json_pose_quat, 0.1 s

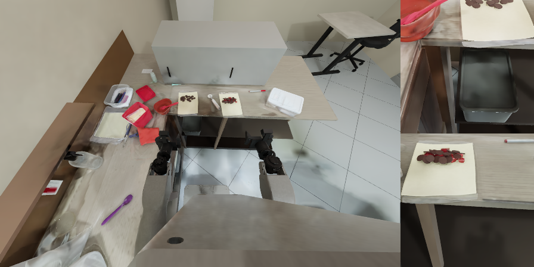R 450 -246 154, 94 1 -35, 2 -100 2, 89. L 440 245 130, 92 -2 -40, -1 -100 1, 89. Base. Camera 161 63 741, 43 1 -90, 1 -100 -1
{"right": {"position": [0.450, -0.246, 0.154], "rotation": [0.003, 0.820, 0.011, 0.572], "gripper": 0.089}, "left": {"position": [0.440, 0.245, 0.130], "rotation": [0.007, 0.835, -0.004, 0.550], "gripper": 0.089}, "base": [0.000, 0.000, 0.000]}

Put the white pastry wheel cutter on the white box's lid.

{"base": [0.009, -0.003, 0.017]}
